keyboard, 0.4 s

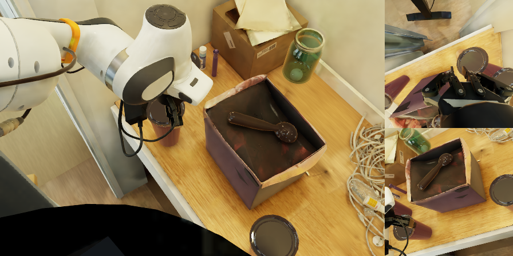R -48 771 467, 0 100 1, -21 -1 98, 32. Camera 958, 0 87 50, 100 0 0

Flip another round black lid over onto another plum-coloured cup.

> f15 w1
